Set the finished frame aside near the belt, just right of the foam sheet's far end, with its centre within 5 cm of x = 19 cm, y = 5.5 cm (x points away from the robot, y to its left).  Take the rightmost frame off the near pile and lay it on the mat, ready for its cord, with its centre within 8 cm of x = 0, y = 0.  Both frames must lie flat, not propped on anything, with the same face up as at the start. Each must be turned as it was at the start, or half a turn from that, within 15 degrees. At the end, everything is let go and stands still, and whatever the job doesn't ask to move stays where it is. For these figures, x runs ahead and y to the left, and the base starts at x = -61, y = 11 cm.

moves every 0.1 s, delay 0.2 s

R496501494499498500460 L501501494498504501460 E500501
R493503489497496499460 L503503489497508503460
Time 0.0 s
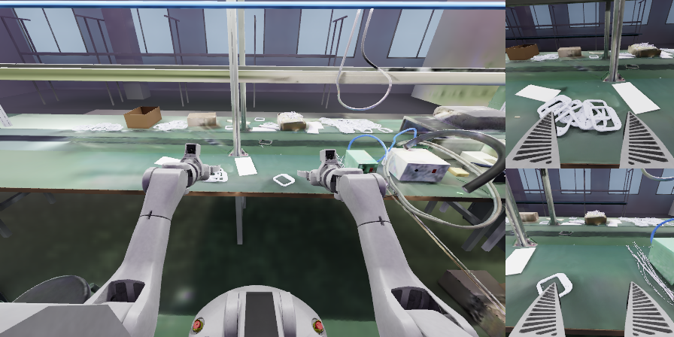C530 R564613438504546589600497497119e552591282 L447609439497544590600504502118e435590285 E500530

R487506482495493499460 L503506482495513505460
R484508478494492499460 L503509478493516506460
R485509475494491498468 L500508477492516507466
R485509475494491498492 L500507477493516507490
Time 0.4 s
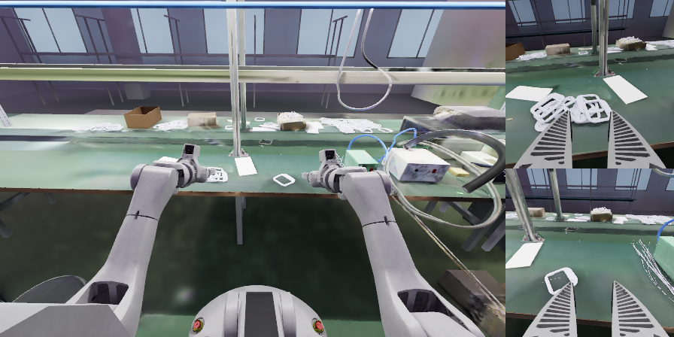C530 R561614434499550587600496503053e555592282 L450610434508549587599507487054e427588284 E500530

R486508476494492498500 L499505478493516507500
R484508476494491499500 L499506478493516507500
R484508476494491499500 L498505479493515507500
R486509475494492498500 L498506479493515507500
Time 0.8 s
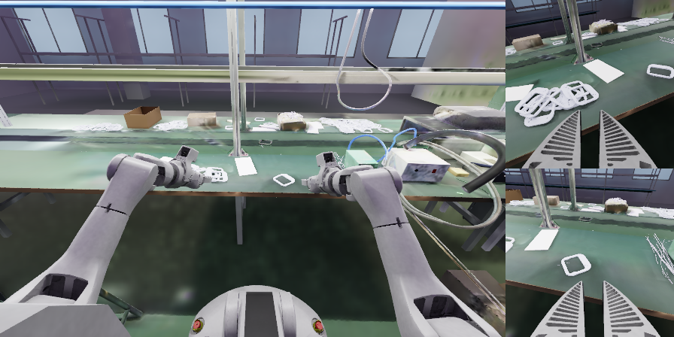C530 R555616425490557582599494516032e561593280 L452614424523559577592513462030e412580285 E500530

R485508475494491498500 L498505480494516506500
R485508475493491498500 L498503480494516506500
R487507476494492498500 L498504480494516507500
R486504478495491499500 L499503481494516507500
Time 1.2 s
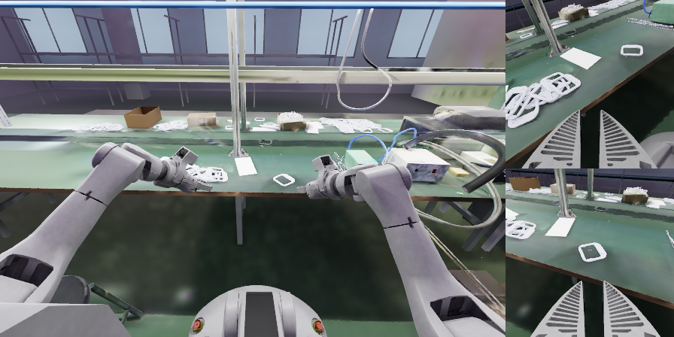C530 R548620415481564575596494529032e568594279 L453617415535569563579515440030e400569287 E500530

R485505478494491499500 L499502482494516506500
R488505478494492497500 L498500483494516506500
R493504478494492496500e549478512 L498500483495515506500
R495505477494492496500e541479511 L499500483495515506500
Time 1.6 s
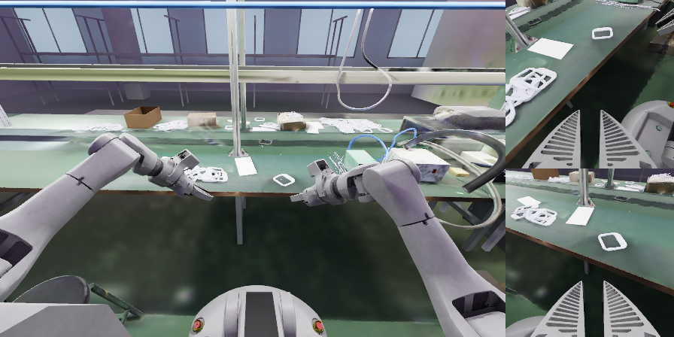C530 R540622406472569567591497541032e578592279 L455621406542578546561513422030e395557291 E500530

R500502484496494496500 L500501484495515506500
R497501488497494497500 L499499489496512505500e498472514
R494502488497495498500 L499498492497510504500e498474511
R496500493498497499500 L495492501500505502500
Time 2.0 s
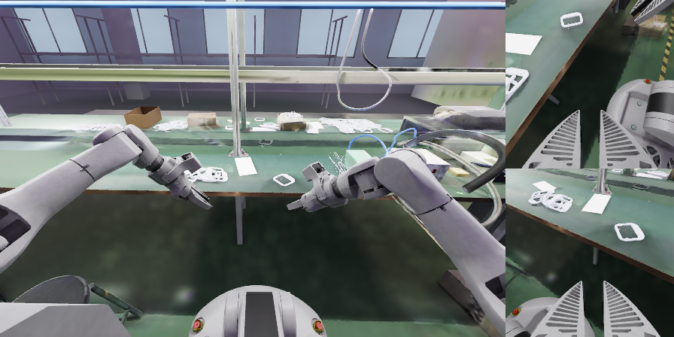C530 R536625397468575557586498551032e591585283 L456624397544585528541509409030e394549296 E500530

R499501495498498499500 L498494499500504501500
R497502493498498499500e514489504 L500500493498505502500
R498501494498498499500e516488503 L500501494498505502500e500482507
R502498499500498499500 L501499496499505501500e499480507
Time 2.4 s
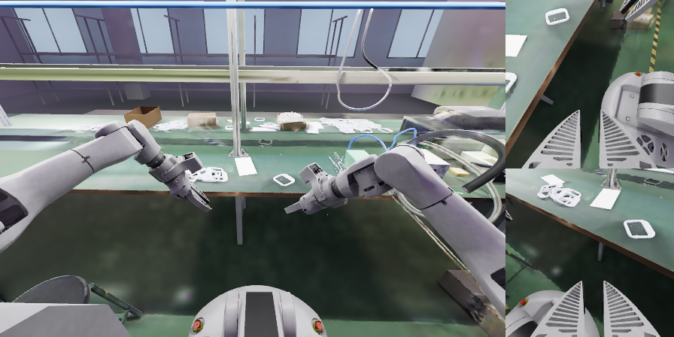C530 R533626393466578553583499556032e595582284 L456623395543588522532508406030e394542299 E500530

R500498498500498500500 L496492502501503502500
R496500495499498500500 L498495500500503502500
R494499495499498500500e511489504 L500500496498504501500
R495499495e514486504 L501500498499503501500e501487505
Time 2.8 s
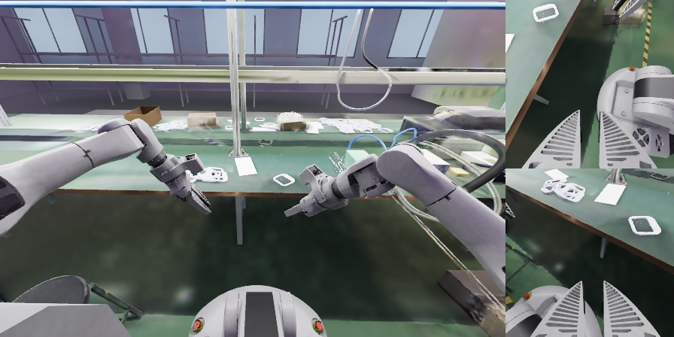C530 R533627391465579551582499558032e599579285 L456624393542589517526506404030e394537301 E500530

R505495505 Le500488503
R503497504 L498492505
L500495502
L501497501
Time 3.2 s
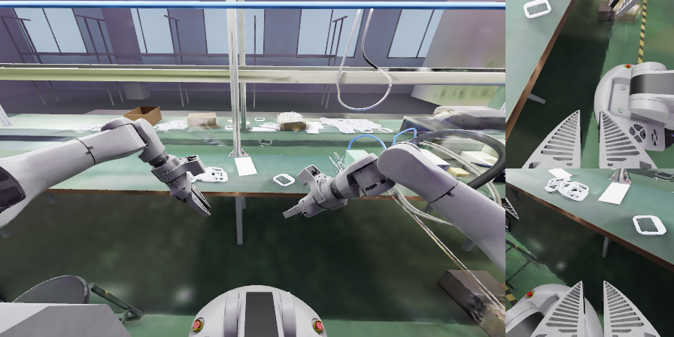C530 R532627390465580549581499559032e602576286 L456625391541590514523504403030e395535303 E500530

hold
B505500500
B510500500
B515500500
B519500500
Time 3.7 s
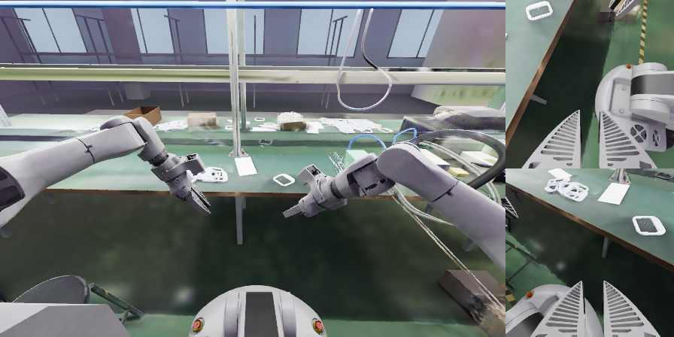C530 R532627390465579549581499559032e602576286 L456624392541590514523505403030e395534304 E500530

B521500500
B522500500
B522500500
B522500500
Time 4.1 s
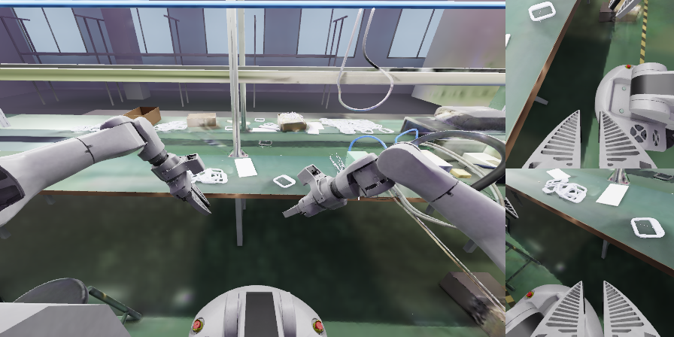C530 R532627392464579549581499559032e602576288 L456624394541590514523505403030e395534305 E500530

B522500500
B522500500
B522500500
B522500500
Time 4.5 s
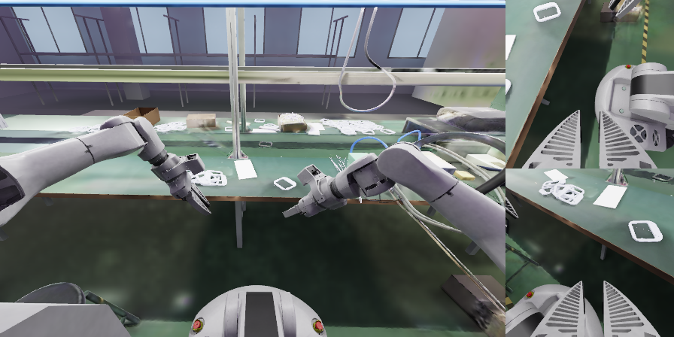C531 R529630391464579549580499560032e601579287 L454628392541590515524505403030e393538302 E500530

B522500500
B522500500
B522500500
B523500500
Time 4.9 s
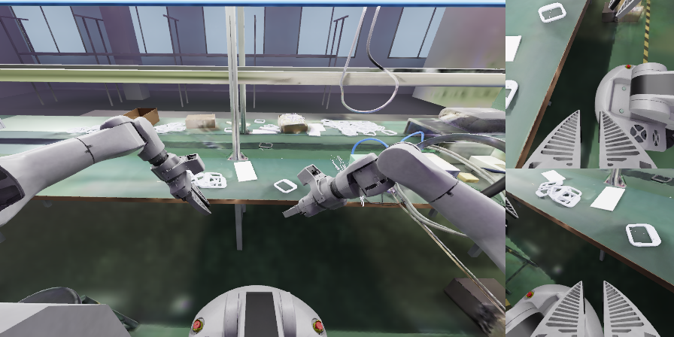C530 R534627390464579549580499560032e605577287 L458625392541590515524505403030e397535303 E500530

B523500500
B523500500
B523500500
B522500500
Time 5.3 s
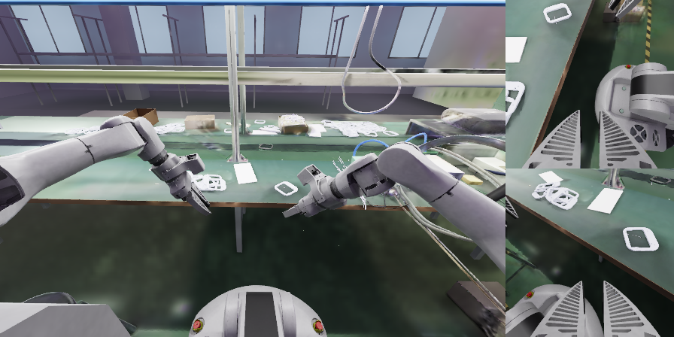C530 R532629390464579549581499559032e603578286 L457626392541590514523505403030e396536303 E500530

B522500500
B522500500
B522500500
B522500500
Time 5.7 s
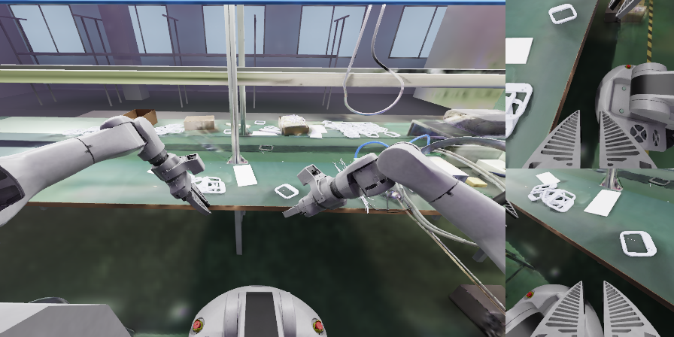C530 R532625388464579549580499559032e603574284 L456623389541590515524505403030e395533300 E500530

B522500500
B522500500
B522500500
B522500500
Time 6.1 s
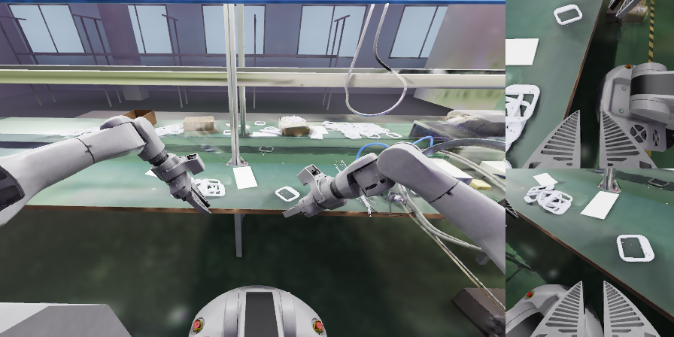C531 R535628387465579549581499559032e605577283 L460625389542590514523505403030e398535301 E500530

B522500500
B522500500
B522500500
B522500500
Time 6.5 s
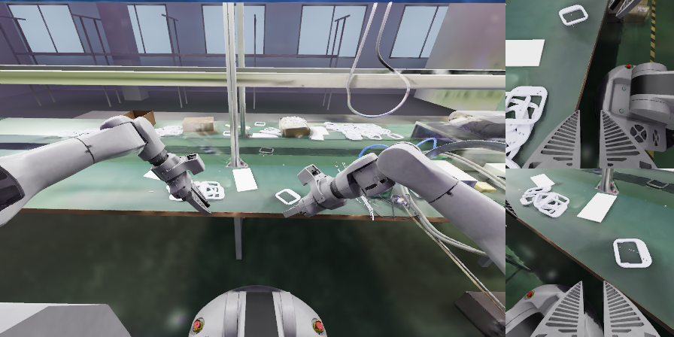C530 R532628391464579549580499560032e603577287 L457626392541590515524505403030e396536303 E500530

B523500500
B523500500
B523500500
B522500500
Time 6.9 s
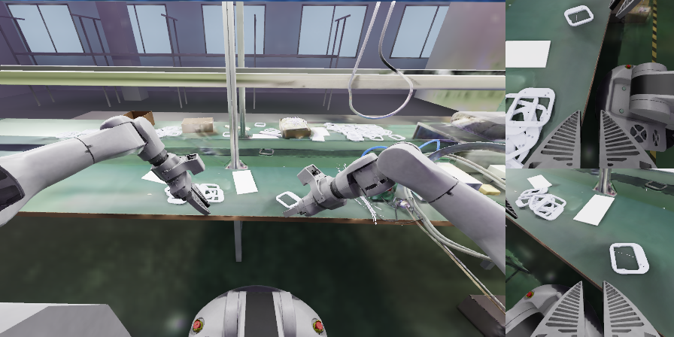C531 R532632390464579549580499559032e603581287 L457629392541590515524505403030e396539303 E500530

B522500500
B522500500
B522500500
B522500500
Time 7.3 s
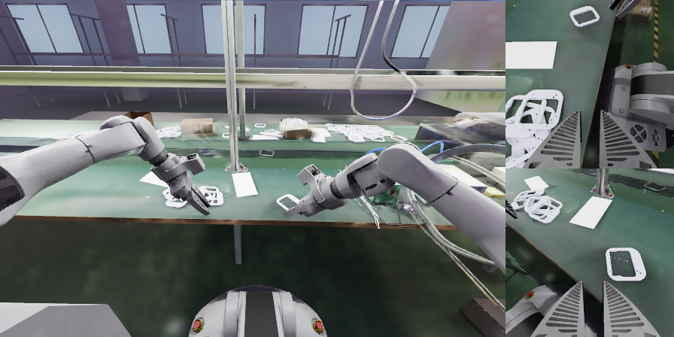C530 R535628389464579549580499559032e606577286 L460625391541590515523505403030e398535302 E500530

B522500500
B522500500
B522500500
B522500500
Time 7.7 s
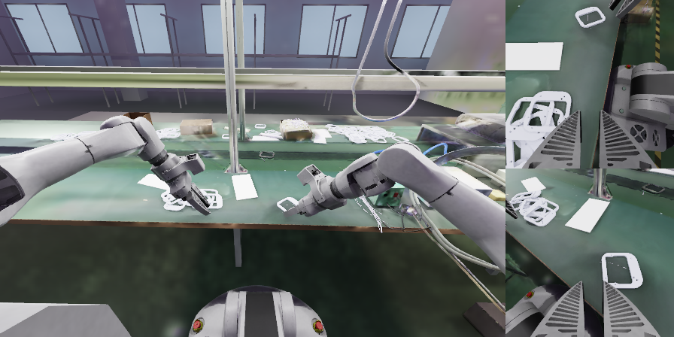C530 R531628390465579549581499559032e601577286 L456625392542590514523505403030e394535304 E500530

B523500500
B523500500
B523500500
B522500500
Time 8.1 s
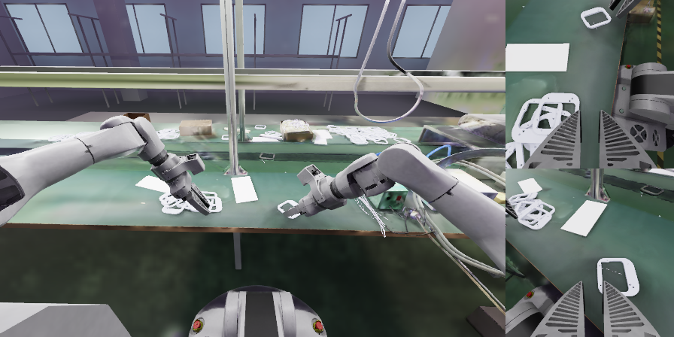C530 R532626391464579549581499559032e603576287 L457624393541590514523505403030e395534304 E500530

B517500500
B512500500
B507500500
hold
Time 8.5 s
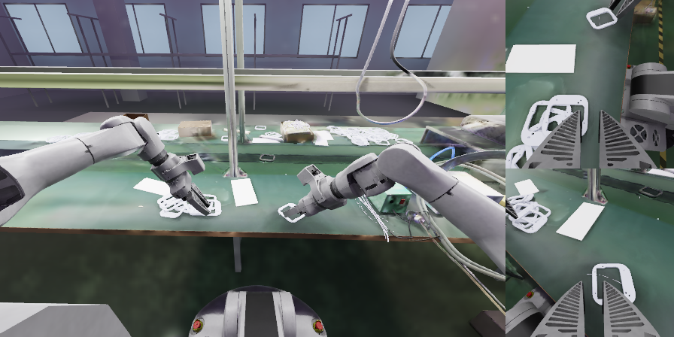C531 R534630390465579549581499559032e605579286 L459628392542590514523505403030e397538303 E500530

hold
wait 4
R499501501
R498503503
R497503505e506491505
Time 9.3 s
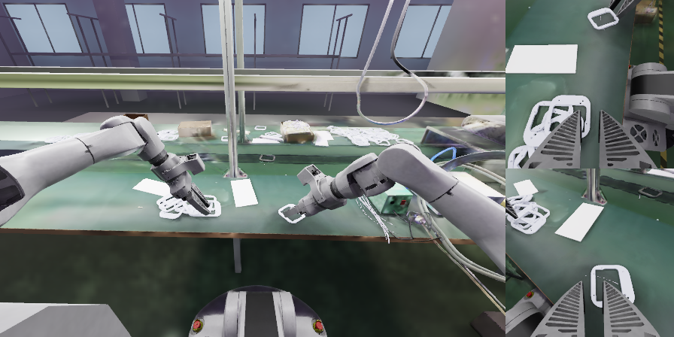C531 R534630390465579549581500559032e605579286 L459628392542590514523505403030e397538303 E500530

R497503506e508489506
R502499511
R501498507
R499501504
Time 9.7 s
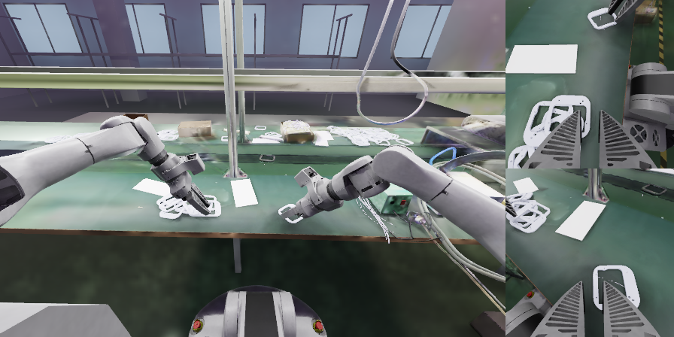C531 R533633391464580549581500559032e606577287 L459628392542590514523505403030e397538303 E500530

R498503504e505492504
R498504505e506490505
R503498508
R502500505500501499500
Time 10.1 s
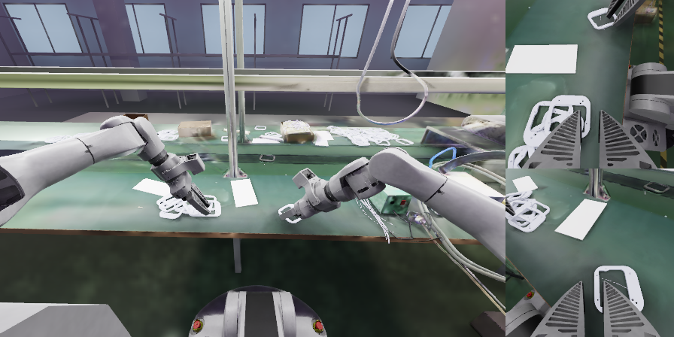C531 R532635391464580548580500559032e607576288 L459628392542590514523505403030e397538303 E500530

R500505502
R498506500e503496501
R500504500e506494500
R503498505
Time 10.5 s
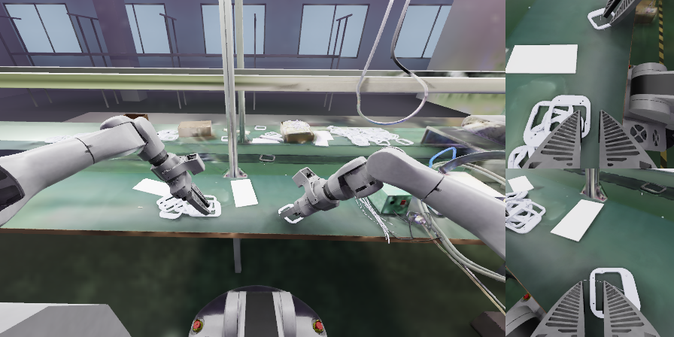C531 R532636393465580548581500559032e607575289 L459628392542590514523505403030e397538303 E500530

R502500503
R500503500
R500503500
R501503500
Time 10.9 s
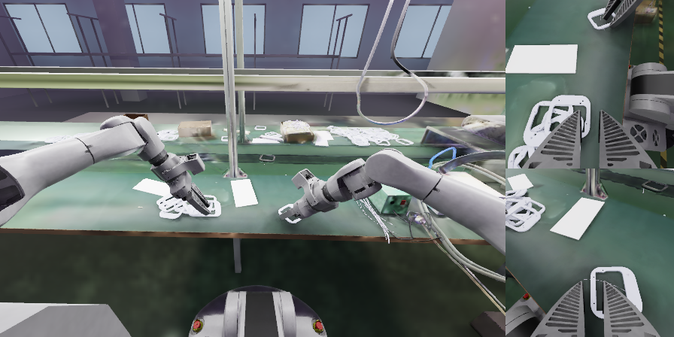C531 R532636393465580549581500559032e608573289 L459628392542590514523505403030e397538303 E500530

R501504500e505496498
R501505500e505496498
R500500500
R500500500
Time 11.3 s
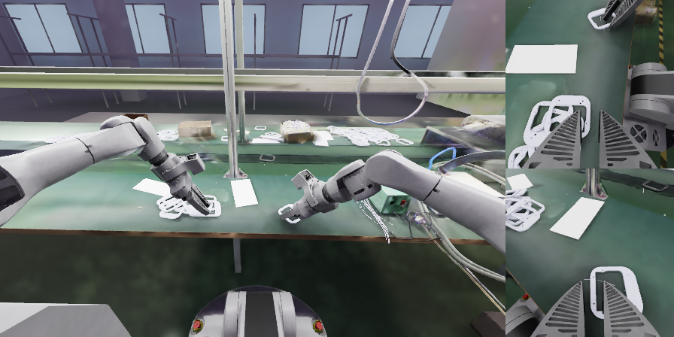C531 R532637393465580549581499559032e609573289 L459628392542590514523505403030e397538303 E500530

R499506497
R500505498
R501504499
R501504499
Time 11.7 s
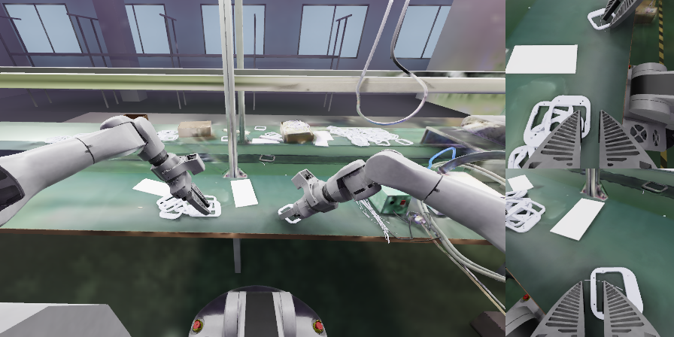C530 R531634393464580549580500560032e610570290 L458625390541590515524505403030e398535301 E500530

R501503499
R501503499
R501505499500500500495
R501506499500500500495
R500504499499500500470
R501503499499500500472
R500502498499500500492
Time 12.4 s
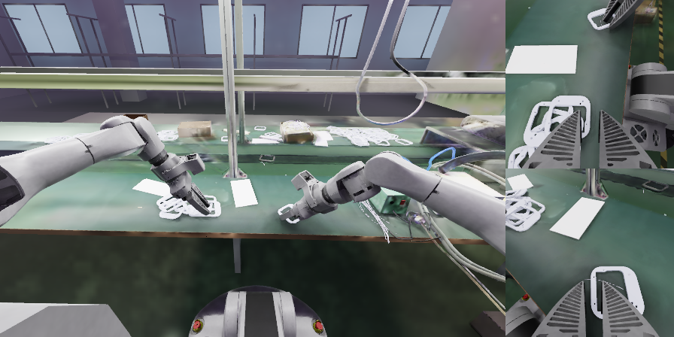C530 R531635393464580549580500560018e610570289 L458625390541590515524505403030e398535301 E500530

R500501498500500500492
R501500498500500500492
R500500498
hold
hold
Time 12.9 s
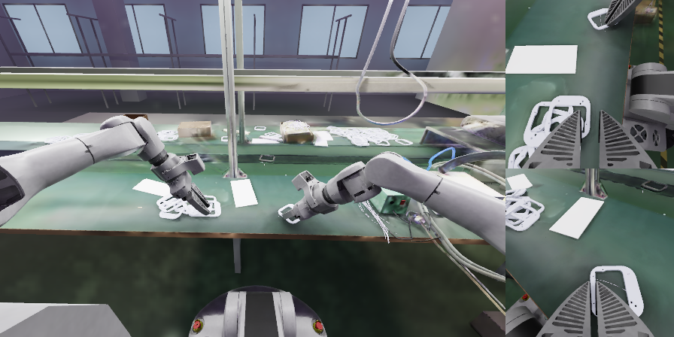C530 R531635393464580549580499560008e610570289 L458625390541590515524505403030e398535301 E500530

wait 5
R499488501 L500501500
R499476503 L501502501
R495473520 L502503502
R491478533 L503504502501500501500e501492504
R490483535e485485529 L503504501e501490504
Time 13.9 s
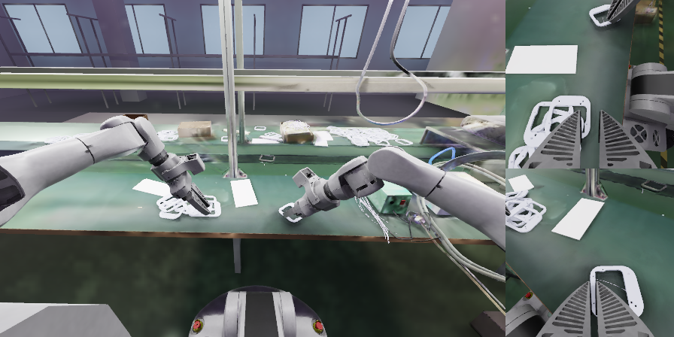C530 R531631393464580547580500560008e609569292 L459625391541590515524505403030e398534301 E500530

R490487538e484484528 L501497505
R489487544502500500492 L501500504501500501500
R489490543 L502503501
R487491541 L502504501500499502500
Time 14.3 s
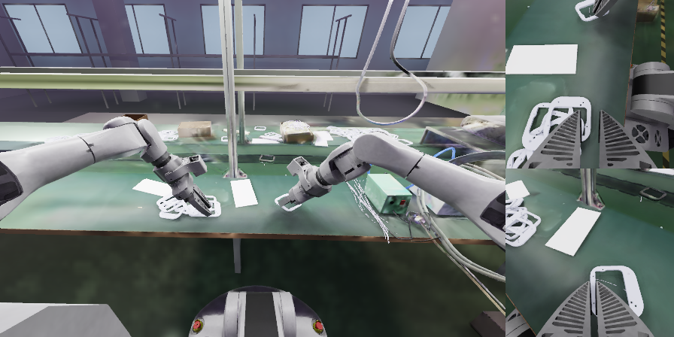C530 R528628404465581547580500560008e603565301 L460626391540590516524506403030e398532302 E500530

R487492542 L502505501e502494504
R487491541502499501492 L502504501e502493504
R487491541 L500499504501500501500
R488492541 L500502503
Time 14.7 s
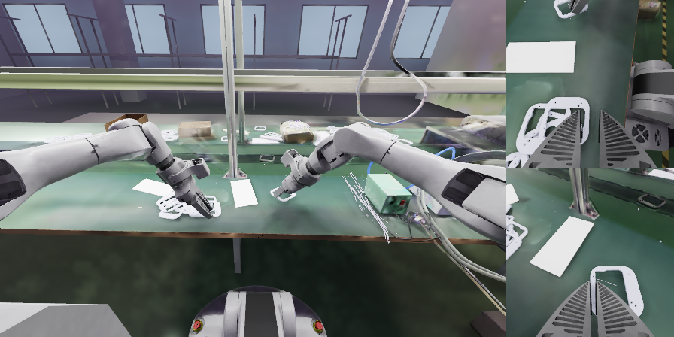C530 R524628418465581546580500560008e593560310 L461628391539591516525506403030e399532303 E500530

R488492537 L500504501
R491492526 L500503501501499501500
R493497520 L500504500
R495504517 L499504499e500495502
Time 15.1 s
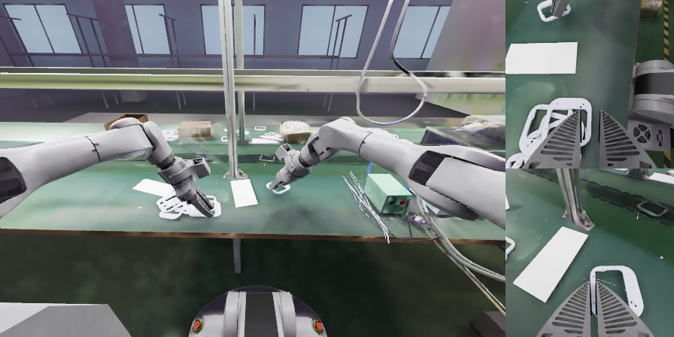C530 R521628431464581546580501560008e582556317 L461628392538591517525508403030e400531303 E500530

R495504515 L498503500e501494503
R496502513 L498498504
R497501511 L499500502
R497500510
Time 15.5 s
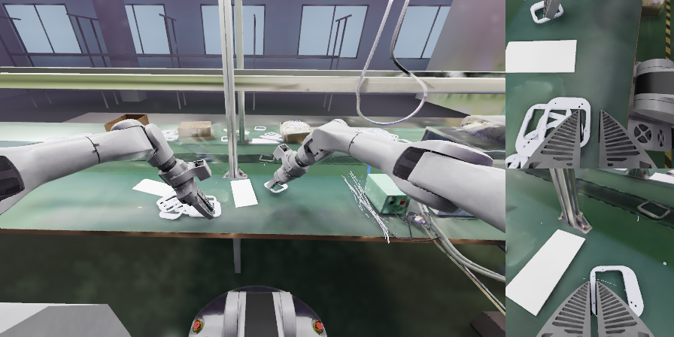C530 R519632435464581547580501560008e575554319 L461630391537591517525508404030e400530303 E500530

R497499510
R498499510 L500502500
R498499510 L500502500
R498499509 L500502500
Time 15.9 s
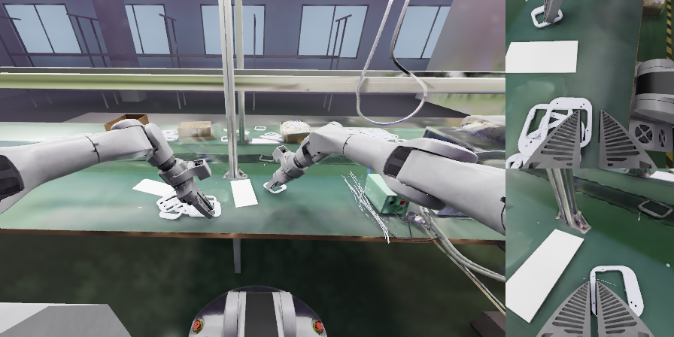C530 R519634437464581547580501560008e571554320 L461630392537591518525509404030e400530303 E500530

R498497507
R499496505 Le501496502
R500496504 Le501495502
R500496504 L499496504
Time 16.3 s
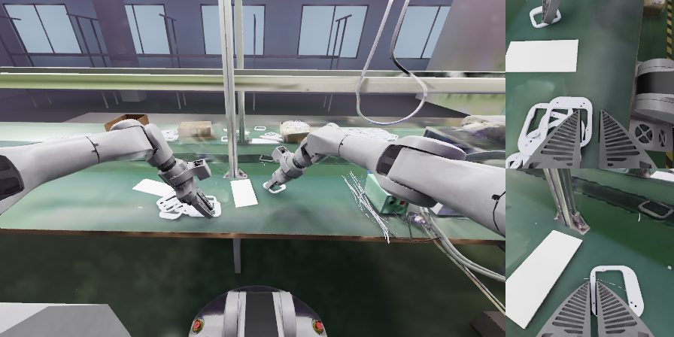C530 R518635439464581547580501560008e567553320 L461631391537591517525508404030e400530304 E500530

R500496504 L498499501
R500496503
R500498502
hold
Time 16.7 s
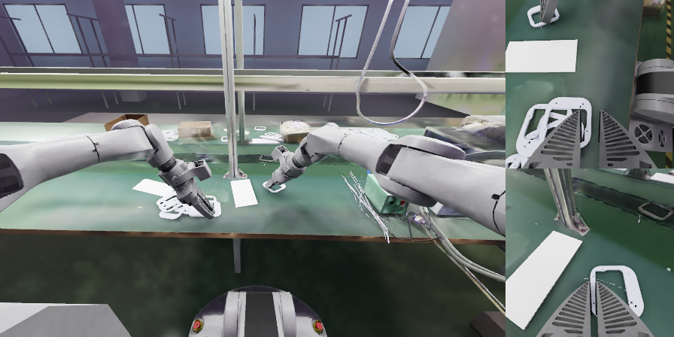C530 R518634439464580547580500561008e567553320 L461630392537591518525508404030e400529304 E500530

hold
hold
hold
hold
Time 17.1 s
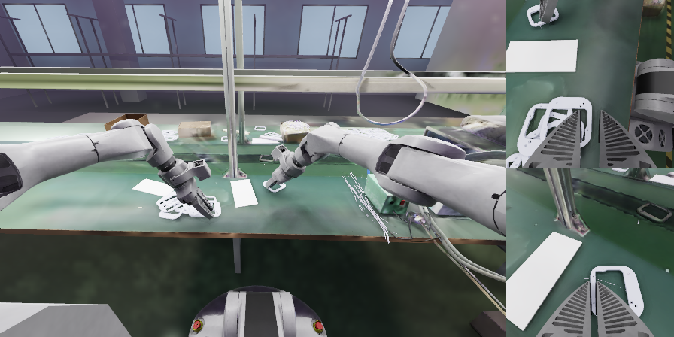C530 R518634440464580548580500561008e567553320 L461630392537591518525508404030e400529304 E500530

hold
L500503500499501500500
R500501500 L500506500498501499500
L501505499
R500502500 L501505499
R500502499 L502506498
R500501499500499500521 L502505498499501500469
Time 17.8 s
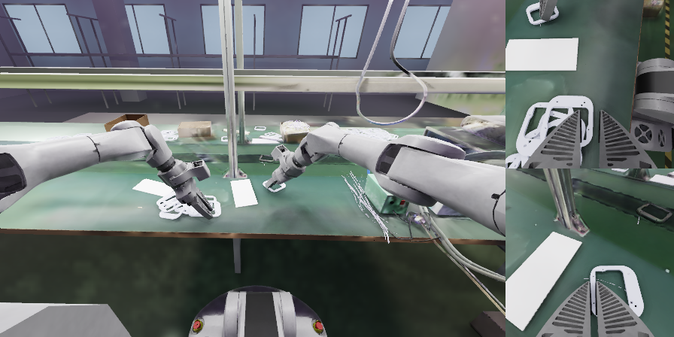C530 R518634440464580548580500561008e567553320 L460631392538591517525507403030e401529305 E500530

R500501499500499500521 L501503498500501500469
R501502500500500500516 L501502498500501500489
R501501500 L501502499500501500494
R501501500 L501502499500500500494
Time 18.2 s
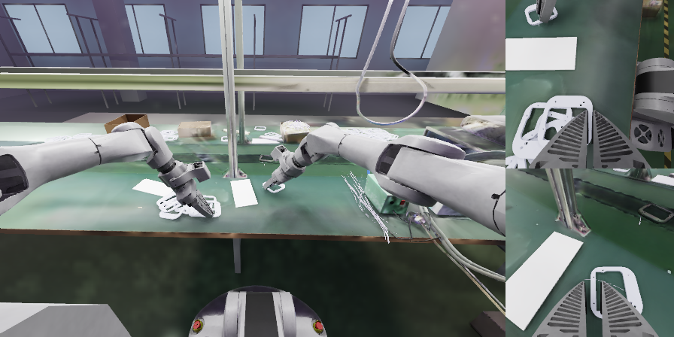C530 R518634440463580547579500561026e567553320 L460632392538591516525507403006e401530305 E500530

L500502499499500501494
R500500500 L500500500500500500494
hold
hold
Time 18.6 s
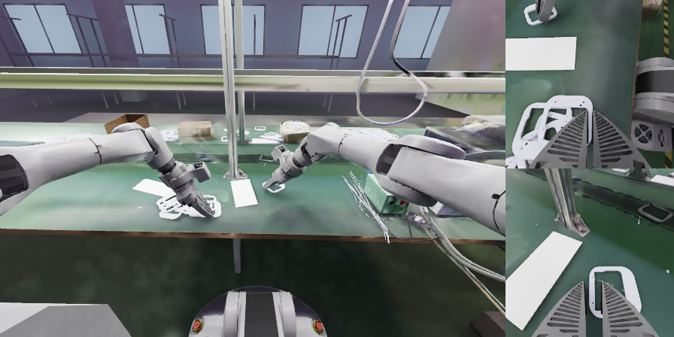C530 R518634440464580548579499561027e568553320 L461633392538591516524507403006e401529305 E500530

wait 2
R501488500 L503487500
R501475500 L505474500
R511471500500500500540 L518475501
R522474498500500500540 L530483500500500499494
R527477497500501501523 L537487499
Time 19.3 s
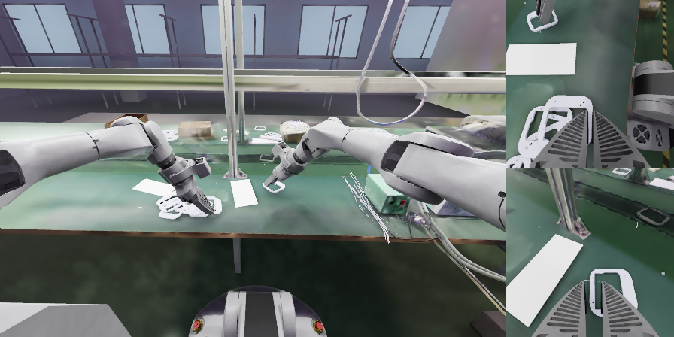C530 R519629439464580547579499562037e571551321 L462627392538591516524507403006e401528305 E500530

R528479496500501501506 L538493500500500497494
R529481495 L539497500500500496494
R529481495 L538502497500500497494
R518487497 L525501497
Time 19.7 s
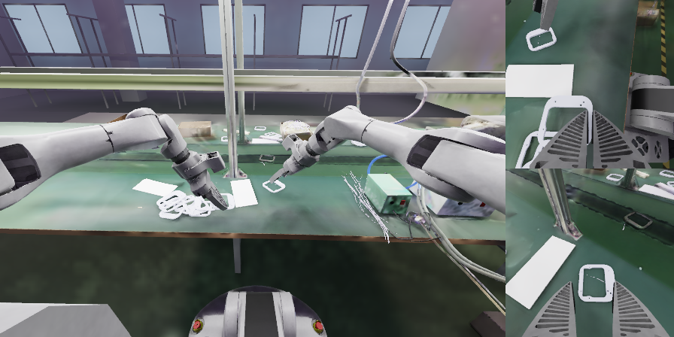C530 R529621438464580548579499561069e582549320 L476623392541590516525506403006e404528308 E500530

R518486498 L526501497499501498494
R521483495 L533501499499500497494
R527480495 L538501498500500496494
R517486497 L523502498
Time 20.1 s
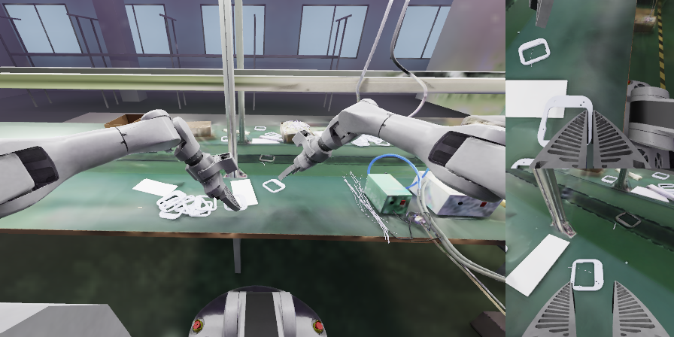C530 R538616437464580548579499561069e589547318 L488623391544588516524506403006e407530311 E500530

R517486498 L524502497499500498494
R522483495 L532501498499500497494
R529482495 L538501497500500497494
R519489497e509498496 L524502498
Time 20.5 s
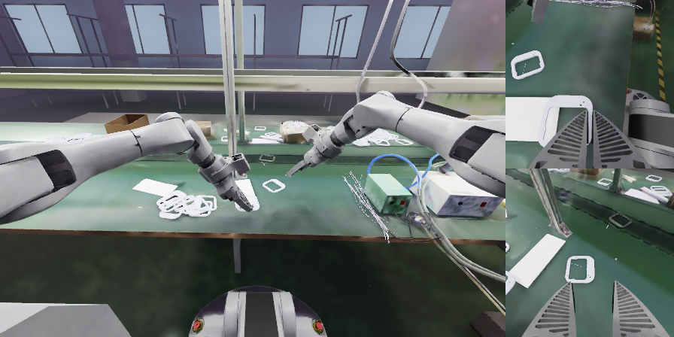C530 R547610435463580548579500561069e595545317 L499624391548586516525505403006e411533313 E500530

R508495499e501502499 L525502497499501498494
R499502497 L532501498499500497494
R498504497 L539501498500500496494
R498502498 L524502497
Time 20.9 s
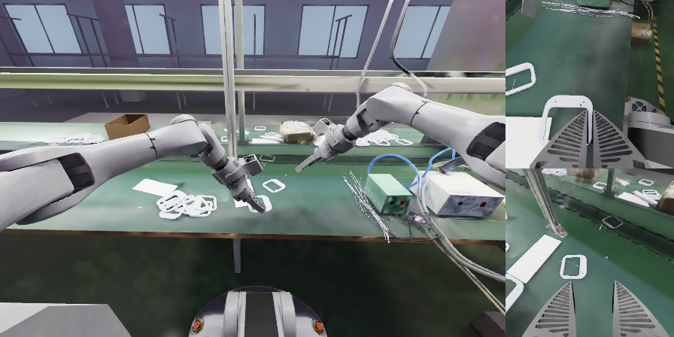C530 R553606435464580548579499561069e599543315 L510624391551585516525504403006e416535316 E500530

R498502498 L524503497499500498494
R499501499 L531502499499500497494
L534502497499500497494
L525501498
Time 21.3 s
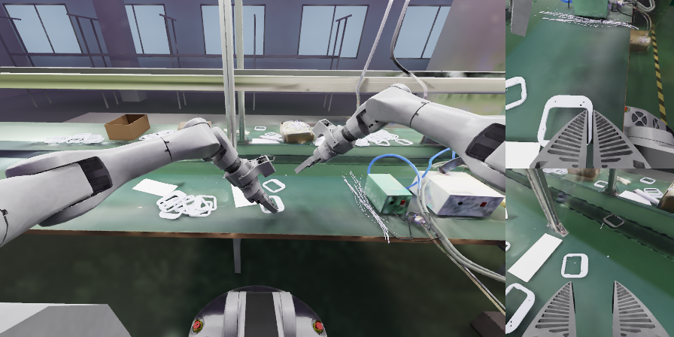C530 R553606434464580548579499561069e599544315 L522625390554582516525503403006e422538318 E500530

L518507498500500499494
L514511499e510512500
L512512499500500499494
L511511496
